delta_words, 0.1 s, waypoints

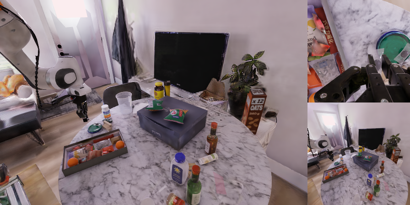R -419 463 712, -1 100 -2, -20 2 98, 18. Camera 588, -3 47 88, 100 6 0

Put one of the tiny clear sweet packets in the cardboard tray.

R right 20 up 10 near 90 tipaway 1 ccw 10 close 18
